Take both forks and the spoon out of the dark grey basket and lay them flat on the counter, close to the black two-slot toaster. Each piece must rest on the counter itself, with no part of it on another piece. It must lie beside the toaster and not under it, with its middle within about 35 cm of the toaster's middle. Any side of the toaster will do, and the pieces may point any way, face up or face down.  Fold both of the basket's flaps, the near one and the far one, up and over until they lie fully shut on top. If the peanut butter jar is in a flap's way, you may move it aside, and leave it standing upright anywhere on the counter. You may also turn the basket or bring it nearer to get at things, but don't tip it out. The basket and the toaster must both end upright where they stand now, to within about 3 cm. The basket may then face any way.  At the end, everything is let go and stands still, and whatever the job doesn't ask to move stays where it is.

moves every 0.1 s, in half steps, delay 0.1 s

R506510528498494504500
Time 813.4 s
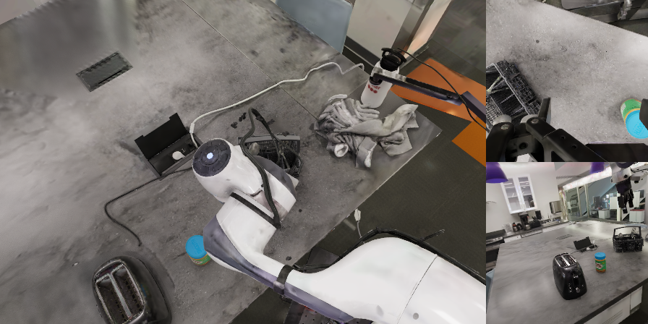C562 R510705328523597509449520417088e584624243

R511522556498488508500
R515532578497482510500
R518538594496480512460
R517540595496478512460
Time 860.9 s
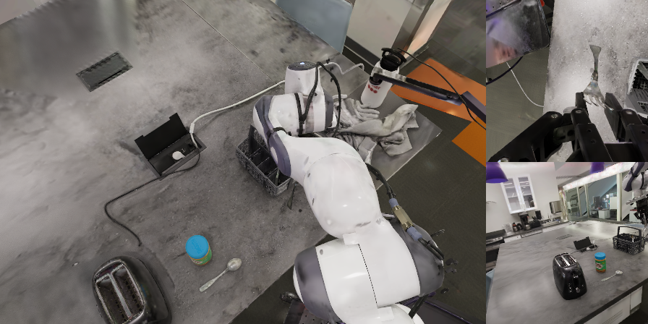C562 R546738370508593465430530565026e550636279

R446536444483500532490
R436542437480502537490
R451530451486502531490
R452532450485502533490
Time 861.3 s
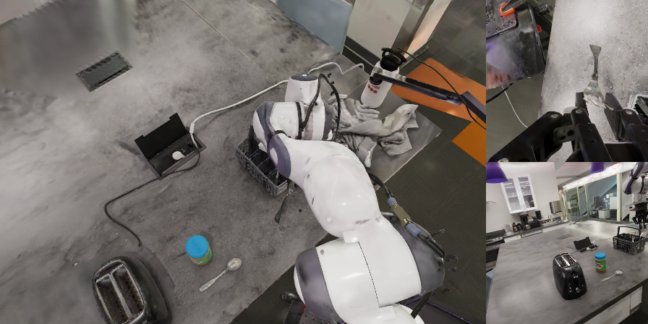C562 R539745361497590457427527562026e550636279

R449534448486502535490
R442540439484502539490
R454530455488502530490
R455530453488502530490
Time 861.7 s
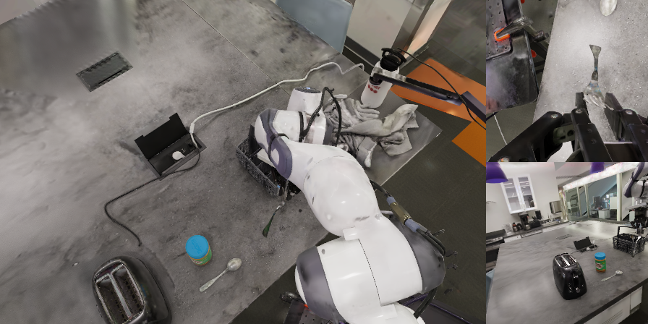C562 R533750353487586451424524561026e551636280

R452532450489504533490
R445538441487504536490
R457530457490504531490
R459530453490504531490
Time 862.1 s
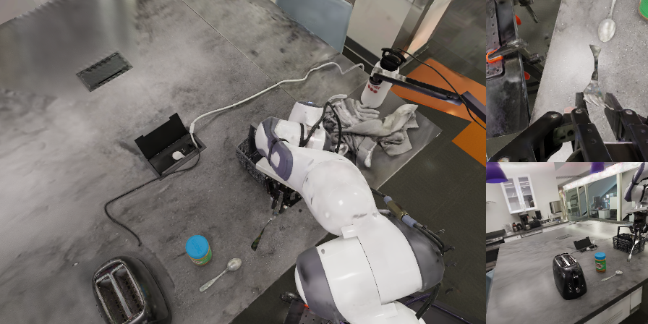C562 R527756345478581445422519560026e551636280

R456532451489506533490
R450538441488506535490
R461532459491506529490
R462534457492506528490
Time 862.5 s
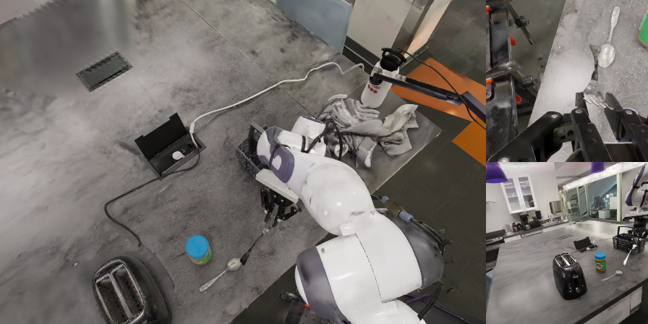C562 R522761335468574441420513559026e551636281

R461536454491506529490
R455544444489506533490
R466536462490506527490
R466540462490506527490
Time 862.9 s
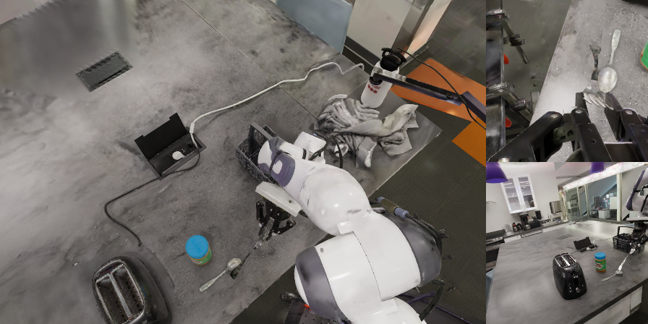C562 R516766324459565436420507559026e550637282

R464542458489506528490
R458546448488506532490
R466536462490506527490
R465536459488506527490
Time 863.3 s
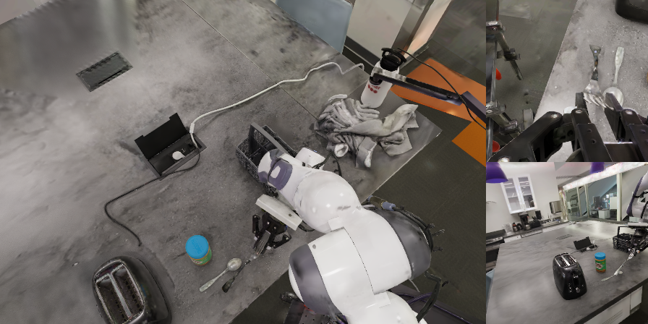C562 R513771317454559434419503559026e548639283

R462536457488508530490
R456538447485508533490
R464528461488508527490
R463534462488508527490
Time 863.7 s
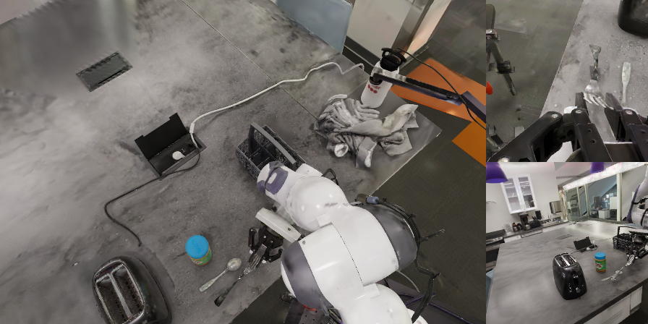C562 R509777307448551431419498559026e545643286

R461540463487508529490
R458546460486508531490
R462556469488508527490
R468560483490508522490
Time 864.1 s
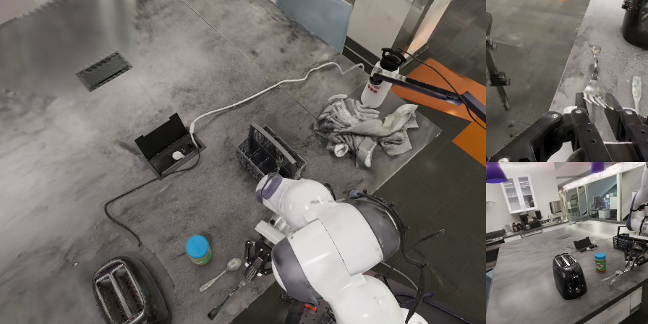C562 R505783299444543429420494559026e541647290

R472556497492510519490
R476536512494510515490
R476530519497510514490
R476526524497508514490
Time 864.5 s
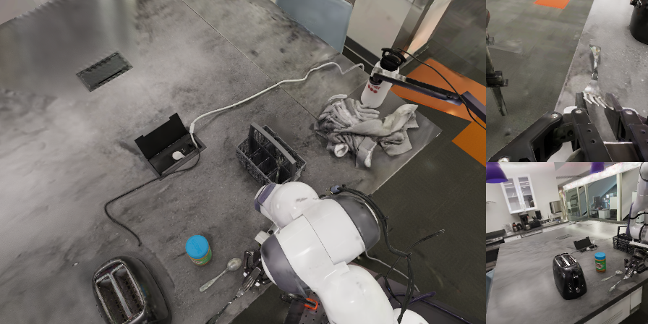C562 R503792294443539428420493560026e537654295

R476524524497508514490
R476524524498508512490
R477524522498510512490
R478524520496510512490
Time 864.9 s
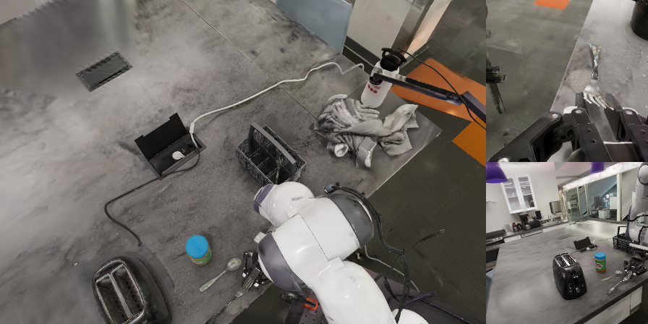C562 R503794294443539428420493559026e536657296

R480526521496510512490
R480526521497508510490
R482522522499508511490
R482516522499508511490
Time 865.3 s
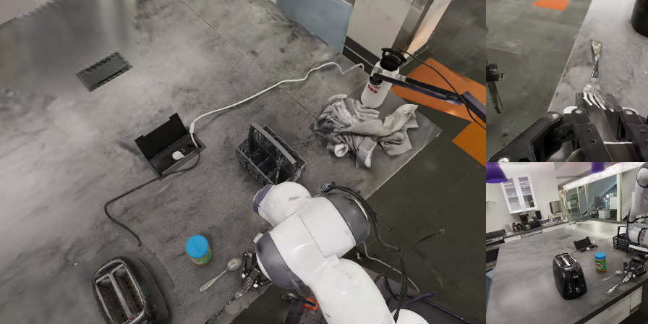C562 R502796294443538427420493559026e535659298

R483512523499510511490
R484510521499510511490
R484510521499510511490
R484508521499510511490
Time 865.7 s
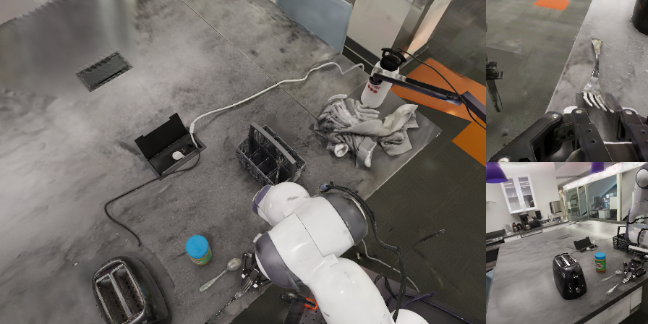C562 R502797294442538428420492560026e535660298

R486506518497508510490
R491504513496506507490
R494500506
R496498503
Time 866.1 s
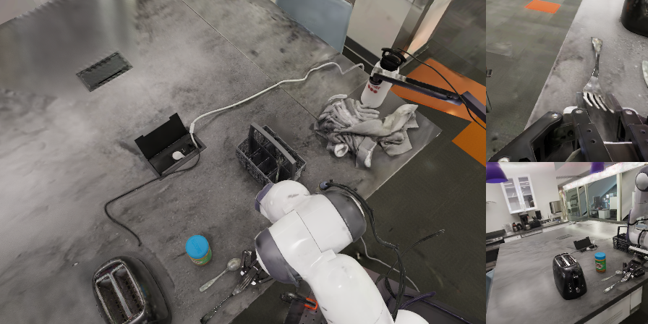C562 R500799296438535430423490563025e535662300

R496494498
R497496496
R500498496
R500498496
